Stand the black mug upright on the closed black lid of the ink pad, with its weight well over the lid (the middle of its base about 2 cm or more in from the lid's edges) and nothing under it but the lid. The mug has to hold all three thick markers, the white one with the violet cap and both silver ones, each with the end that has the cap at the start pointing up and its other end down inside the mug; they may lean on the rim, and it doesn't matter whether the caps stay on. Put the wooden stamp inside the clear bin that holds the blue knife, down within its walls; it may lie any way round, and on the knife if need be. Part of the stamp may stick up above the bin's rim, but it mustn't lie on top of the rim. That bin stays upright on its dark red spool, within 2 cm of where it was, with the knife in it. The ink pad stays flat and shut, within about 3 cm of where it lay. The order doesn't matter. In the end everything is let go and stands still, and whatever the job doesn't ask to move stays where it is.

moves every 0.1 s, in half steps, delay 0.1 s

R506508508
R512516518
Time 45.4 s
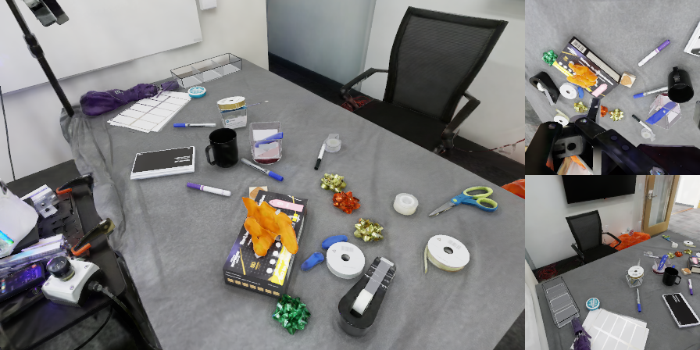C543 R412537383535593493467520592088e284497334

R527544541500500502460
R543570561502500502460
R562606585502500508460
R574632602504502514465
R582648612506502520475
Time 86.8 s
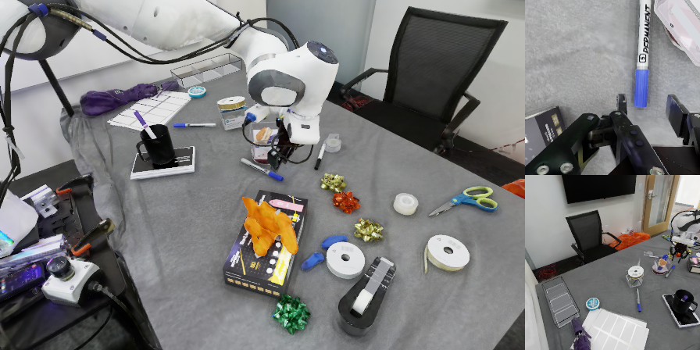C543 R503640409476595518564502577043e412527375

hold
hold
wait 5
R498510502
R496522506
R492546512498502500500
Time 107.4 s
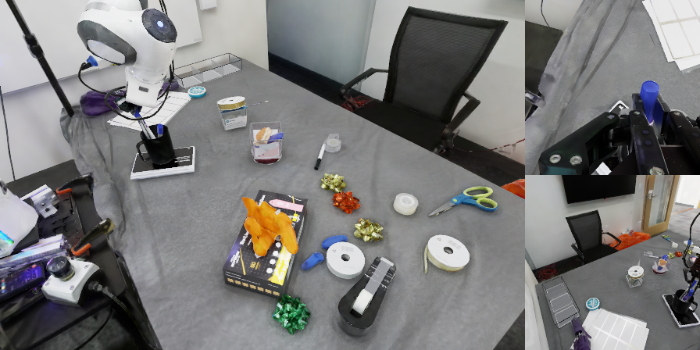C543 R400609440447574542563502577016e358477370

R506506498500502496514
R504502498500502496513
R508490490500502496513
R514482484500502496505
R525452475
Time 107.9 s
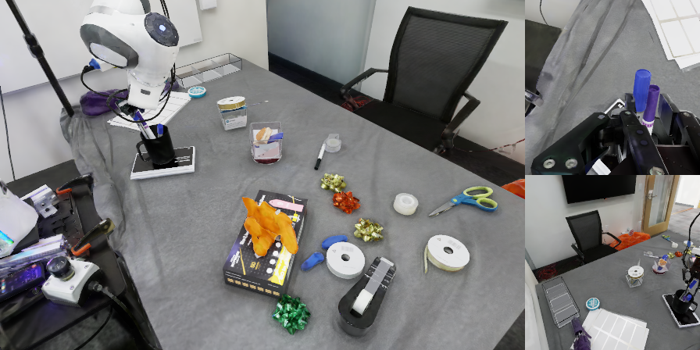C543 R401609440447574542564502577029e359477370

R531422467
R527392465498498498515
R519374466496498498515
R507392472494498498512
R496416478492500498500
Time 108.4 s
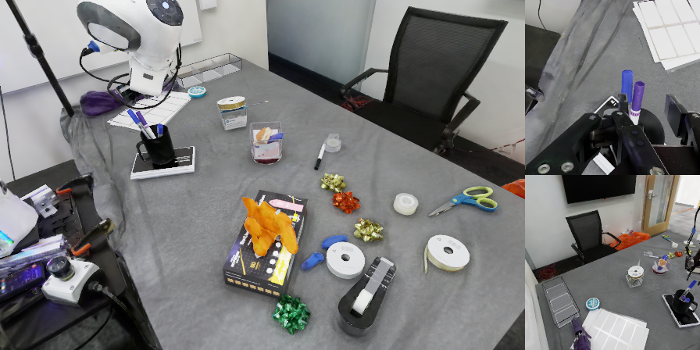C543 R407596437448573545564499577042e354475368

R488452480492500500500
R486476482492500500500
R488492482492500502500
R488498482492500502500
R488498482492500502500
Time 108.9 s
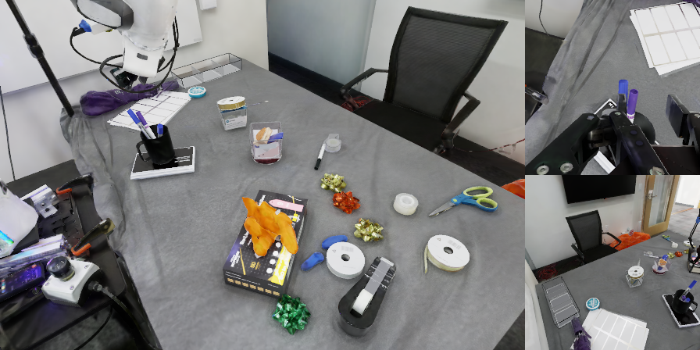C543 R408588437449573545564498577044e348474366

R488498482492500502500
R490496484494500502500
R492496490
R494496494
R496498496
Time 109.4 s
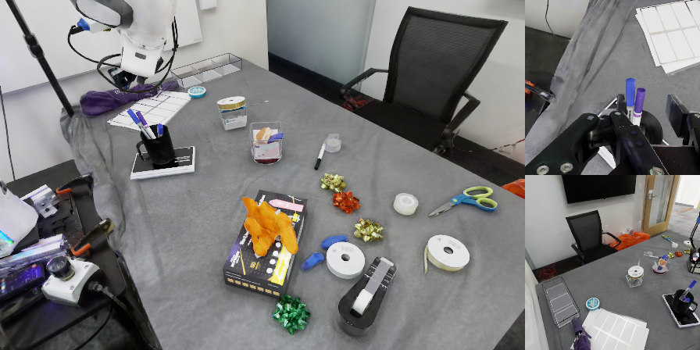C543 R406587435448574542564501577044e348474366

hold
hold
hold
hold
hold
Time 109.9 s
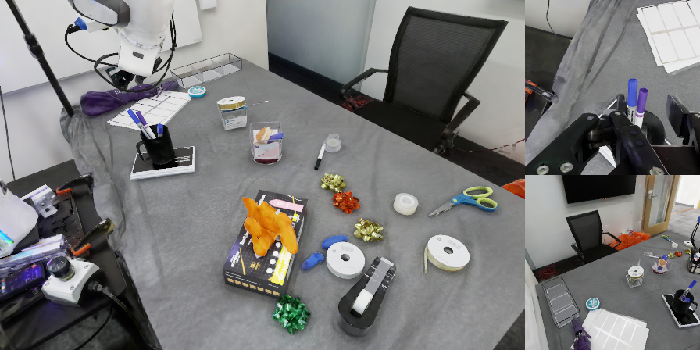C543 R406587434448574542564501577044e347474366

hold
hold
hold
hold
hold
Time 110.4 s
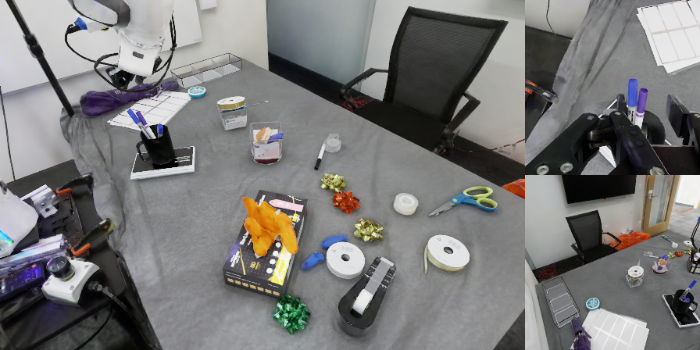C543 R406587434448574542564501577044e347474366

hold
hold
hold
hold
hold
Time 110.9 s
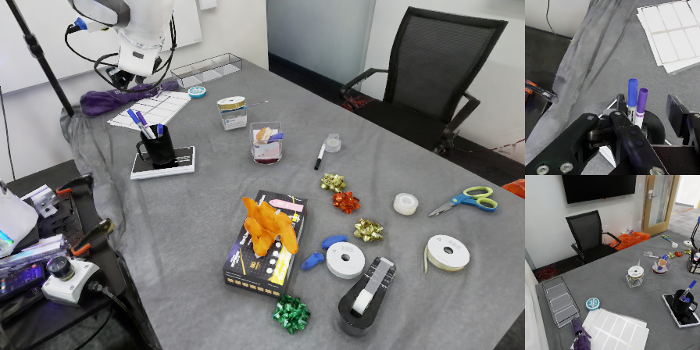C543 R406587434448574542564501577044e347474366

done
